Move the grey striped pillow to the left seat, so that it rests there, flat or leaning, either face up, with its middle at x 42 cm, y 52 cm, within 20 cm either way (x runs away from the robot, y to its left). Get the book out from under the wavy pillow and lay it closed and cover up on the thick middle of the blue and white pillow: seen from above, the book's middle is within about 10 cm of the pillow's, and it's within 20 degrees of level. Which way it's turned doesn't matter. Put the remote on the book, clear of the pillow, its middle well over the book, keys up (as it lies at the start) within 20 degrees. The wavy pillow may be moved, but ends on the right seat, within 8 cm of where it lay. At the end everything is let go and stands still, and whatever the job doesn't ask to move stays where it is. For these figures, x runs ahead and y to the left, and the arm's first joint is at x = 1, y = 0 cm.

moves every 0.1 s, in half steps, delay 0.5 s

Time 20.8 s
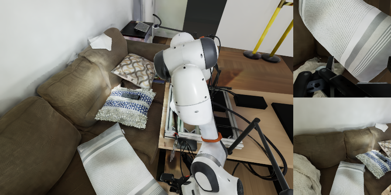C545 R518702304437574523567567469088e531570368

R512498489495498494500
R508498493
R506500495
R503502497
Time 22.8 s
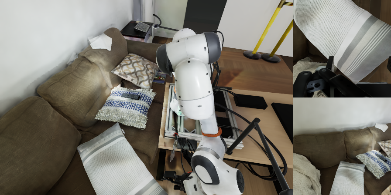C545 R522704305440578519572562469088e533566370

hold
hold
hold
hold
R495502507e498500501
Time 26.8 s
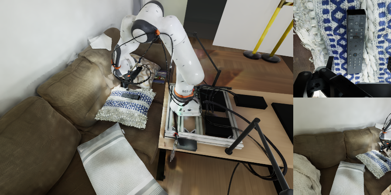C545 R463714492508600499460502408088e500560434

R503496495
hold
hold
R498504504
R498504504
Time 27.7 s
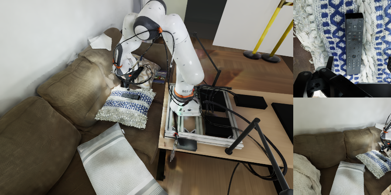C545 R465713491506600498459501409088e503558434

R497502503
R497502503
R497502503
R498502504
R500504503
R501504502
R501504502
hold
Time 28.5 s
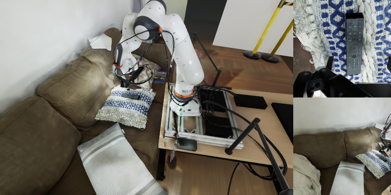C545 R465713491506600498458501409088e503558434

hold
hold
hold
hold
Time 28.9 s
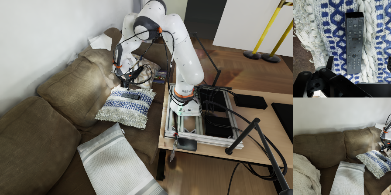C545 R465713491506600498458501409088e503558434

hold
R497528500499498496494
R493558501498498491494
R493566501496498490495
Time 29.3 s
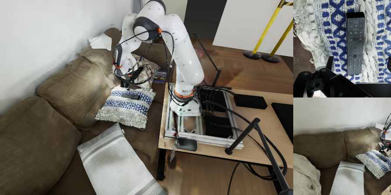C545 R465713491506600499459501409088e501559434

R491586505497498487494
R488596505497498487494
R487584503496500490494
R487584503495502491500
R487582503495502494500
R489580502496504495500
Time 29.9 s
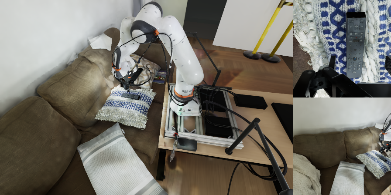C545 R464720491510599499461503408082e497564435

R491578502
R494556502497504500460
R493534504498502501460
R493514504500502503460
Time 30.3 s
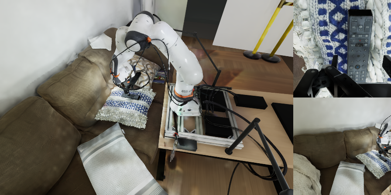C545 R463732491516599498463504407076e489574436

R491502502498502504460
R493498501498502504460
R494500500498502504460
R495500497498502504460
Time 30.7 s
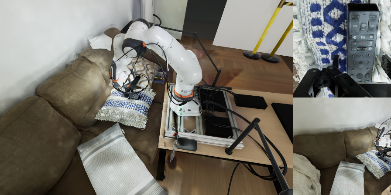C545 R463742491518598497462504408064e485582438

R495500497498500504460
R495500497
R495500497
R496498498
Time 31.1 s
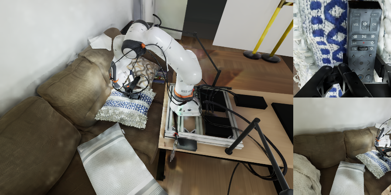C545 R463742492518598497462504408046e485583439

R496498498
R492460488
R492420478
R483410454
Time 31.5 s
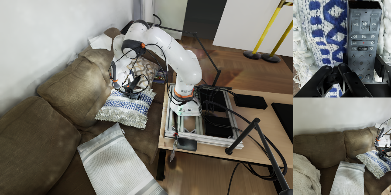C545 R463742492517598497461504408046e485583439

R485406425500496503490
R497422418500496500490
R505446411500496500490
R506464413500496500490
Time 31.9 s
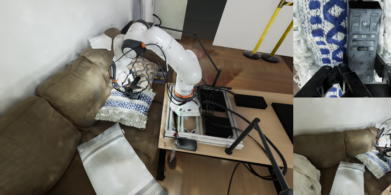C545 R461741492516599497461503408046e486581438

R505476421
R498482419504498502490
R493484416504498505490
R493486419504498505490
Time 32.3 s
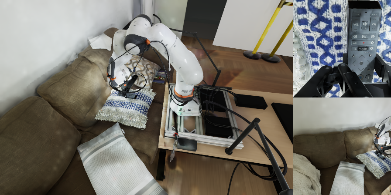C545 R455731482512599496465501406046e489574432

R491492417502498506490
R491496417502498506490
R493498429502498506490
R499512445
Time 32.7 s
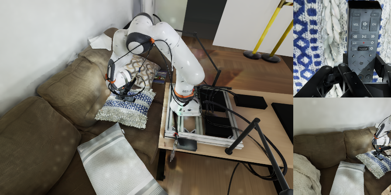C545 R452730469511599496468500405046e491571427

R505524464
R510532478504504499490
R510528494506504498490
R508530501506504498490
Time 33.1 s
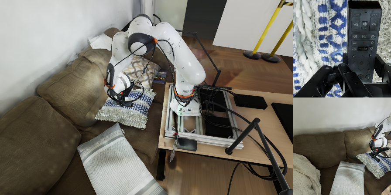C545 R448731456507600496472499404046e491571422

R504528505504506499490
R502528506504506499490
R502528506504506499490
R501526507
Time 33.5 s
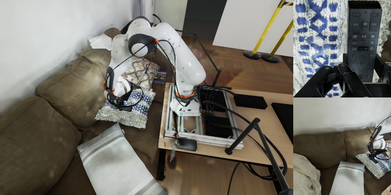C545 R448734449506600496473498404046e490572420

R501526507
R501526507
R501522507
R502516509
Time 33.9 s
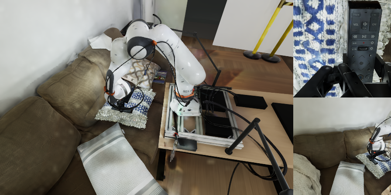C545 R448738449506600497473499404046e489575420

R502510509
R502506509
R504504510
R504502507
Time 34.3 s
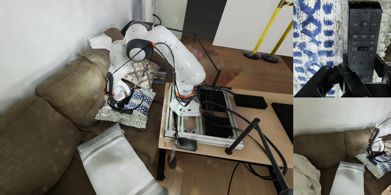C545 R448741448506600497472499404046e487577420

R504502507
R504500505
R503500503
hold
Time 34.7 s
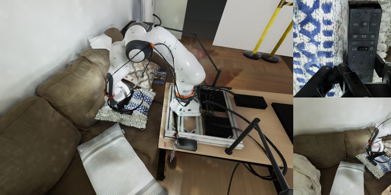C545 R448742449506600498472499404046e487578420

R501498502500498500524
R501498502500498500524
R500498500500498500524
R500498500500498500518
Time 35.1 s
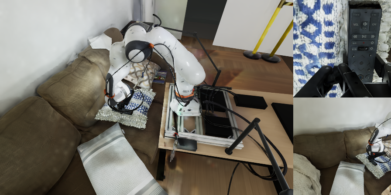C545 R448742449506600498470500404046e486579420

R502498499500498500510
hold
hold
hold
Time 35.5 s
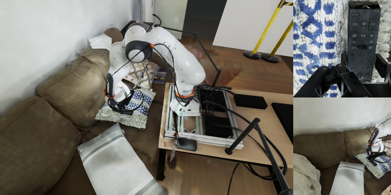C545 R448742449506600498470500405060e486579420

hold
hold
hold
hold
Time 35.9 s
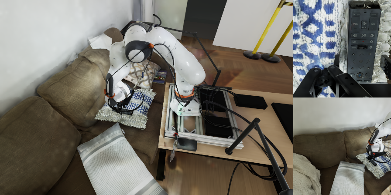C545 R448742449506600498471500404070e487578420

hold
R504450505
R508402509
R525380529497510500500
R544374541494524500500
R561406555493534501500
R571442563493540501500
R571470566491542502500
R551488543493534501500
R544492547493532504506
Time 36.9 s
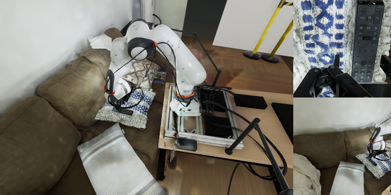C545 R448731455504600501470502405070e491571420

R539494551494534505506
R543492561495536507500
R531492547495528507500
R532490552495528507500
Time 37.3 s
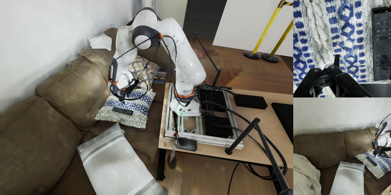C545 R458724466504600499454501411070e497564425

R533490556497530508500
R538490565497534508500
R531492550497528508500
R532492555497528508500
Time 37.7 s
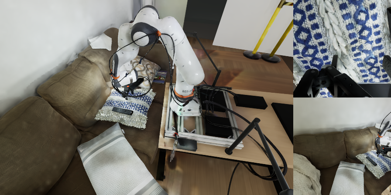C545 R464724476503600498441500420076e497563431

R533492559497530508500
R538492568497534508500
R526492551497528508500
R527492559497528508506
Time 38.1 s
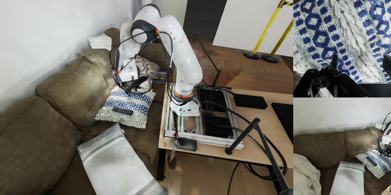C545 R470724485500600497429498429076e498563437

R526492563497532508506
R529494573495536510505
R517496556495528510500
R520502559495530510500
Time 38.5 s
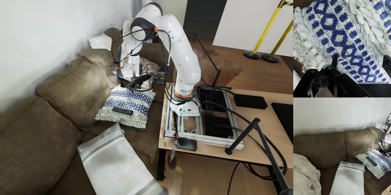C545 R477723494498600497420497440076e500563443

R524506564495532510500
R532510573495536510500
R539518581495538510500
R542524585495540510500
